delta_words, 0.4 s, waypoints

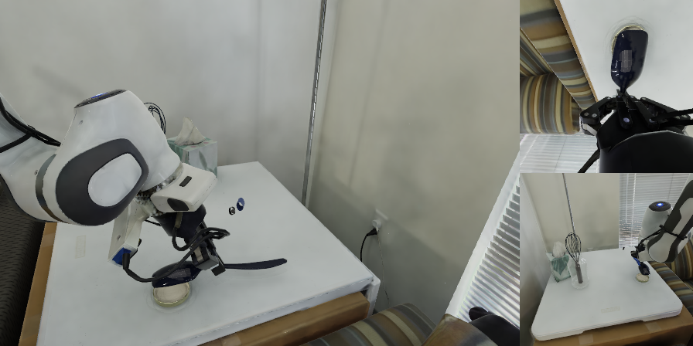R -55 419 457, 42 90 11, -27 1 96, 10. Camera 477, 3 44 90, 100 -6 0

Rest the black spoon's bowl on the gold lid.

R left 10 down 18 near 3 tipaway 1 cw 3 close 10
